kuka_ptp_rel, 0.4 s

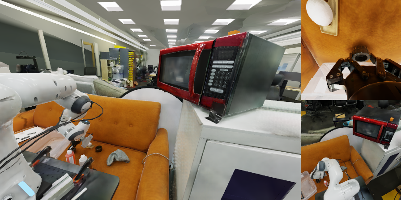R joints 3 94 26 -81 10 169 -113, 463 342 25, -13 47 -88, -96 -26 0, 62. Camera -120 -463 817, 92 18 -34, 22 -97 7

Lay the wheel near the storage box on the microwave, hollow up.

PTP_REL {A1 -5.91, A2 -12.39, A3 1.02, A4 -15.52, A5 3.15, A6 3.56, A7 0.87}
GRIP(22.4)
